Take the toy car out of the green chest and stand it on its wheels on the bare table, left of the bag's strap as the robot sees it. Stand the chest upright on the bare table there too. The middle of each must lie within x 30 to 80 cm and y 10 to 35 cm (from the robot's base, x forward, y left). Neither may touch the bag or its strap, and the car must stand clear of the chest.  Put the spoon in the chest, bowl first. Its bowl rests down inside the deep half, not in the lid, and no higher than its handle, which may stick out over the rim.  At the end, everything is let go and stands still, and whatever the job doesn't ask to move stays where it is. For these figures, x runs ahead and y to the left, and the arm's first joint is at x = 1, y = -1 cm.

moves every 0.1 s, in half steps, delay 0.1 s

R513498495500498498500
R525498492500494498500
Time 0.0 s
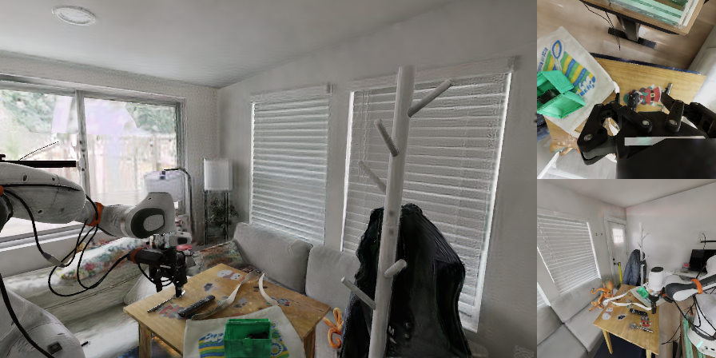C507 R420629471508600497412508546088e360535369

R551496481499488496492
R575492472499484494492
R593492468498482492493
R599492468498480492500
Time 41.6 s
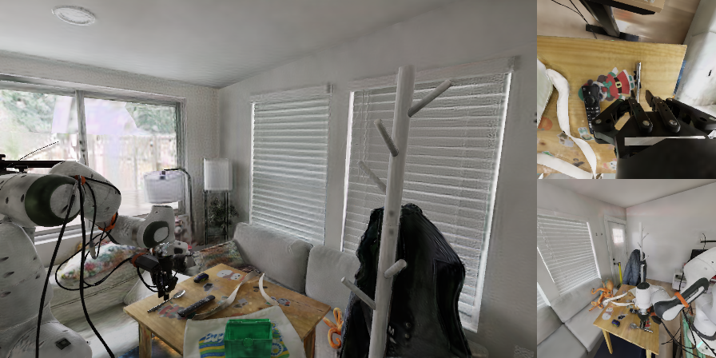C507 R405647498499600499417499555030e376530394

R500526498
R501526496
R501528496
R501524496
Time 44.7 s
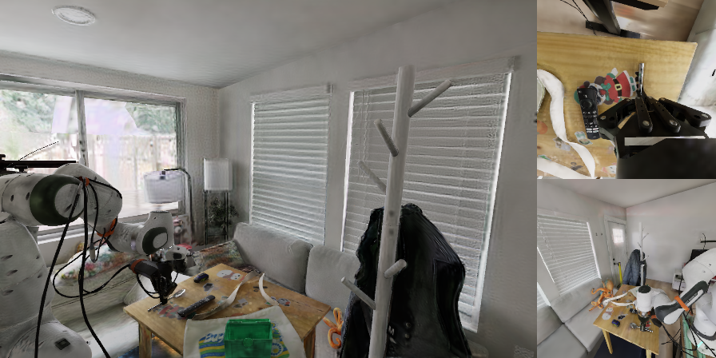C507 R405651498501600500416500555007e376530394

R521414468498508507493
R533414460496512509493
R543422458495516514493
R547428457494516516493
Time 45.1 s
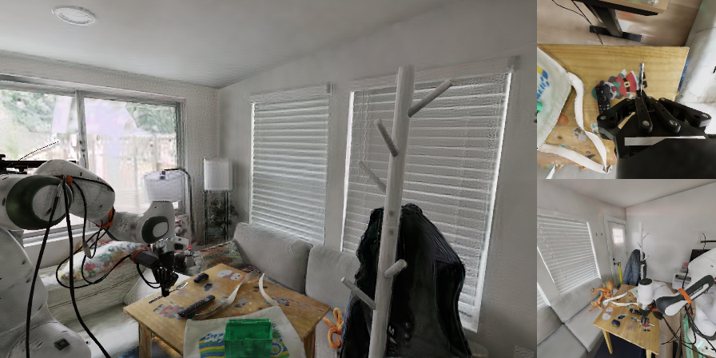C507 R409640493501600499419502559007e373530388

R549436456494516518493
R549442458495516520493
R549448458495518522493
R551452458495518522493
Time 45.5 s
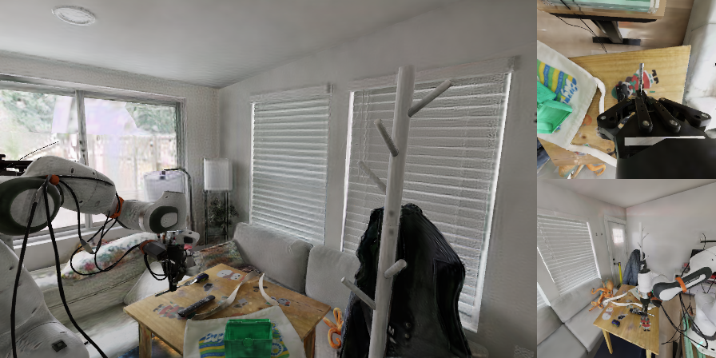C507 R420630484496600495427500569007e373530383

R553458457495520522493
R555462459495520522493
R557468458496522524493
R559472458496522524493
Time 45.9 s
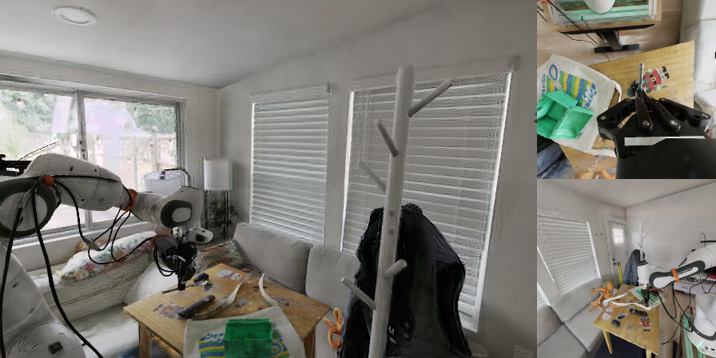C507 R429625477490599493436499577007e373530383

R562478459496522524493
R565482463494522524493
R565484465494524526493
R568486466494524526493
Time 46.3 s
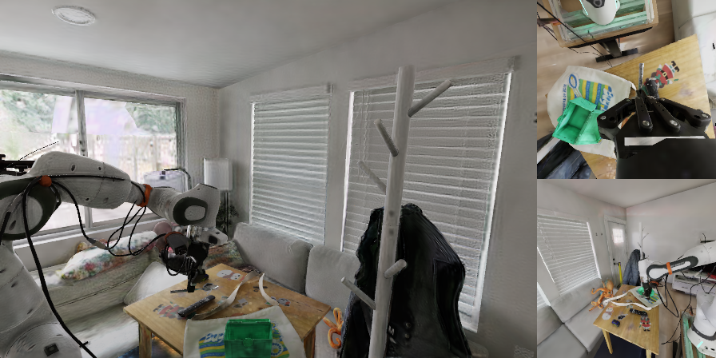C507 R439622468482598492448498585007e375530384

R570488467494524526493
R573488469494524526493
R573490469496526524493
R574492468496526524493
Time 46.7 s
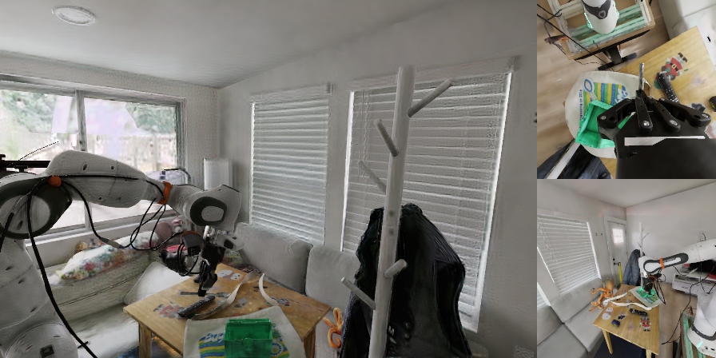C507 R452620458472596491462498593007e381530388

R574494468496526524493
R574494468496526524493
R577496470496526524493
R575498472496526524493
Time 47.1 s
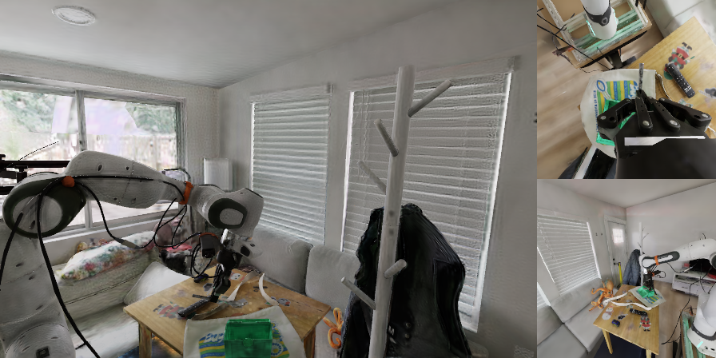C507 R463619449464593492476499597007e388530392

R557500487497520519493
R550500493498518517493
R545500497498514517493
R541498498498514515493
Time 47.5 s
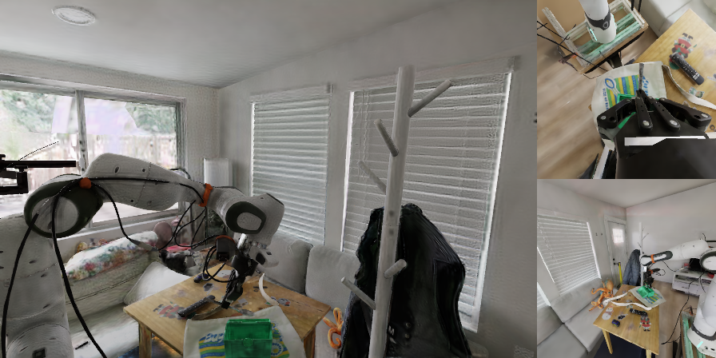C507 R471620444459591493485500599007e395532396

R537496499500514515493
R533498502501512512493
R528498503501510512493
R524496506501510512493
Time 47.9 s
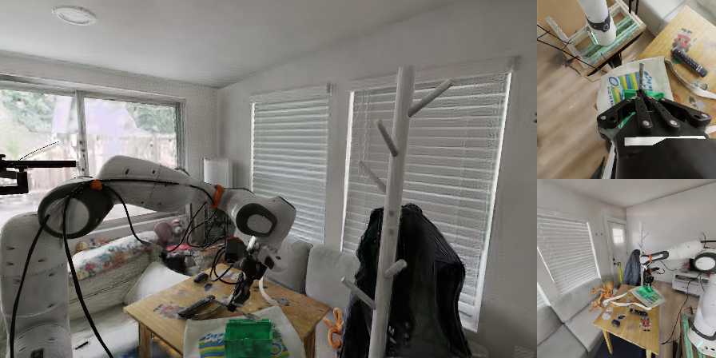C507 R475620441455589494490502600007e400533398

R520496507502508510493
R521498509502508510493
R520498507502508510493
R519498510502508510493
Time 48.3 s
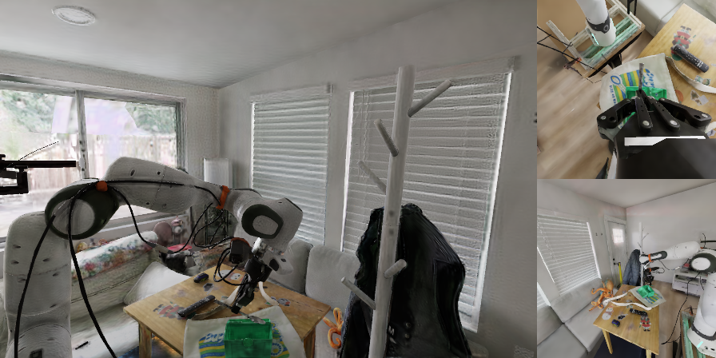C507 R478620439454588495494503600007e402534400

R514498513502506510493
R510498516504504507493
R506498517504502507493
R504498517504502507493
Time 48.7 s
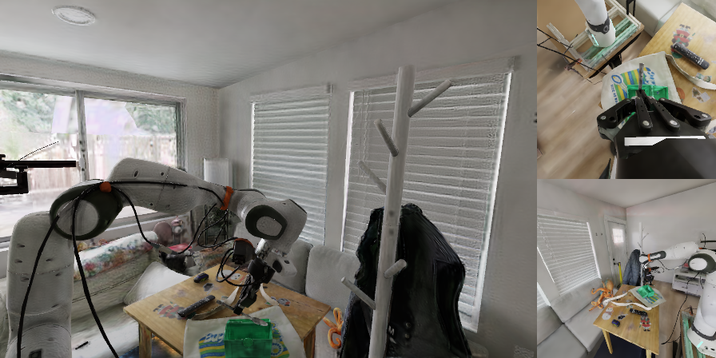C507 R480620438453588495496503600007e404535400

R503498518504502507493
R503498518504502507493
R503500514503502505493
R504500509
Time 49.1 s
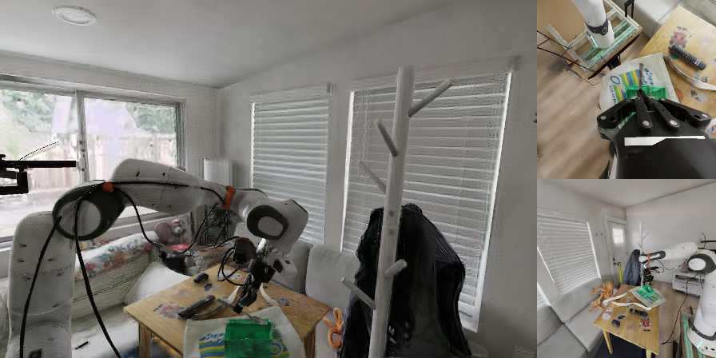C507 R480619440451587497496502600007e405535401

R503500505
hold
hold
hold
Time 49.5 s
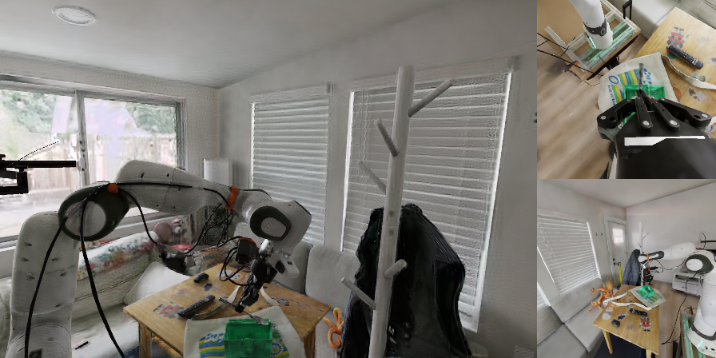C507 R481620440450586497497502600007e407536402

hold
hold
hold
hold
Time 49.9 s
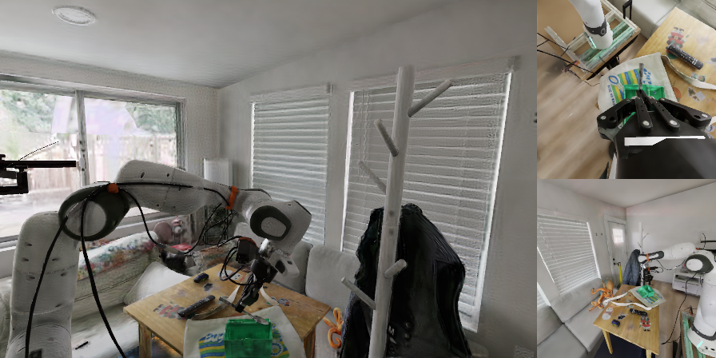C507 R481619441450586497497502600007e407536402

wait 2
R496516499
R496532501
R496558501
R499576502
R500574502
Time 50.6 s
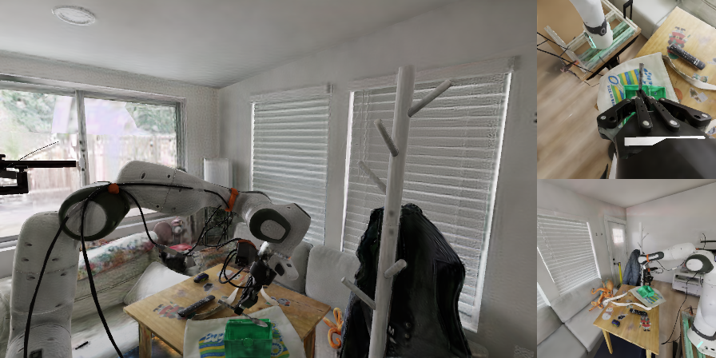C507 R480624440449586497497502600007e407536403

R502570501
R503560503
R503552503
R503544503
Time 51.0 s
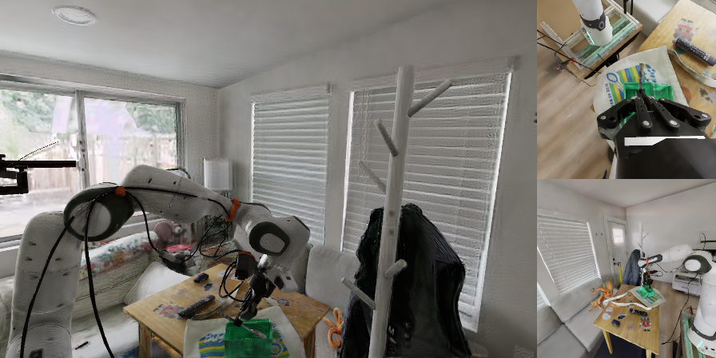C507 R480631440449586496497502600007e408536403

R503538503
R503532505
R503532505
R503532505
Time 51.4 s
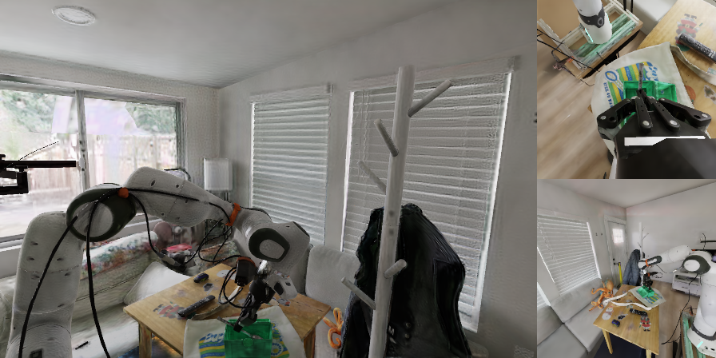C507 R480635440449586497497502600007e409537404

R503534503
R503532503
R503526503
R503520505
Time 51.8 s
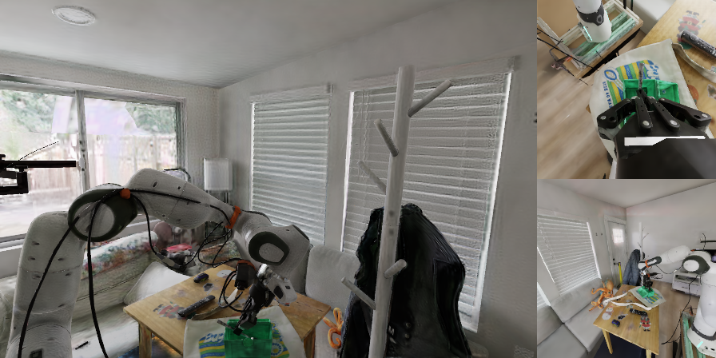C507 R480638440449586497497502600007e409537404

R503516505
R503514505
R503512503
R500510502
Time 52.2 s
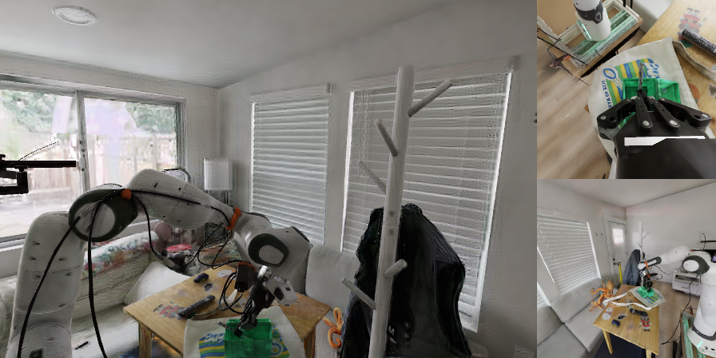C507 R480639440450586497497501600007e409537404

R500506502
hold
hold
hold
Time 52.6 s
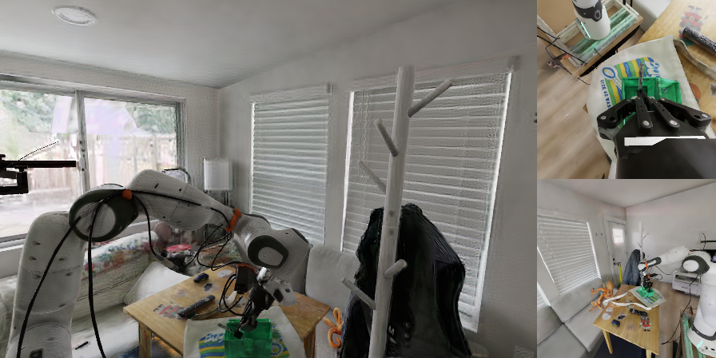C507 R480640441450587497497501600007e409537405

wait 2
R502498500500498500519
R502498500500498500519
R501498498500498500519
R501498498500500500510
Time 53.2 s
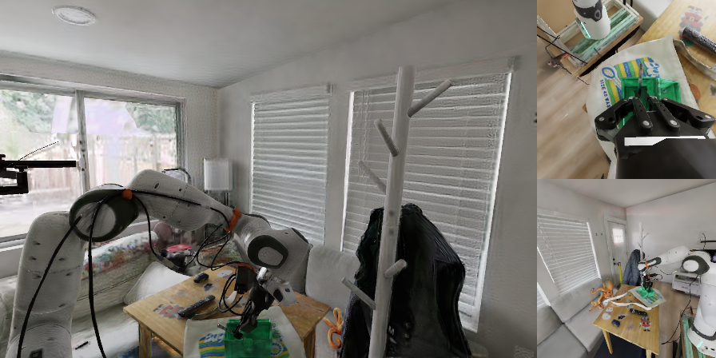C507 R480640441450587497496501600025e409537405

hold
hold
hold
hold
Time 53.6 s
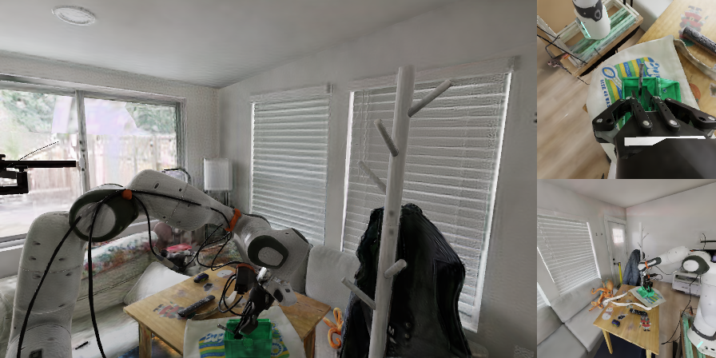C507 R480640441450587497496501600026e409537404

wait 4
R502488500499500494500
R502478500499500488500
R505460497499500473500
R504444491500500461500
R495448479498500453500
R482458470500502451500
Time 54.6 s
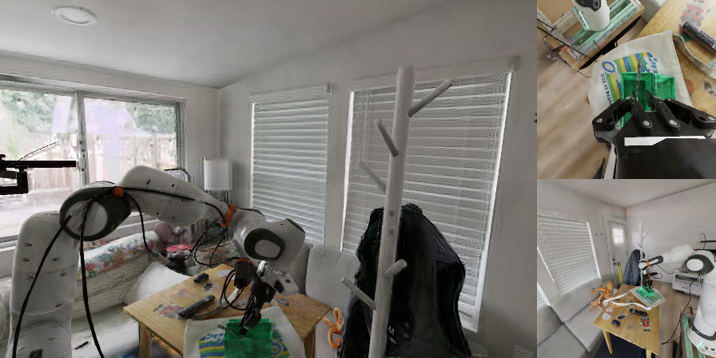C507 R484635441461592498495500600026e405535401

R473476459499502449500
R469492452501502448500
R467506453500502452500
R466516457502502458500
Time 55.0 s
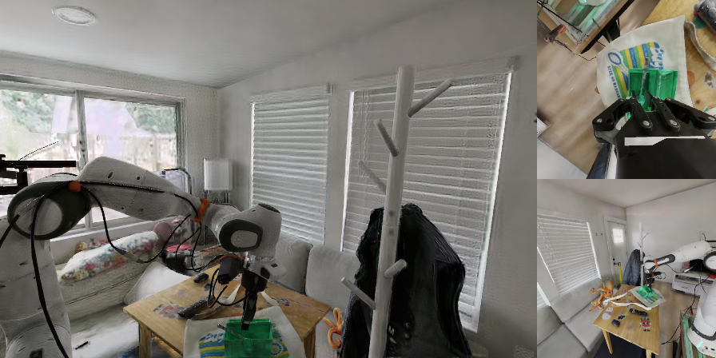C507 R486630436488599498495501600026e389531390

R470530471501502471500
R474540480502502483500
R480544487499504490500
R487536491499504494500
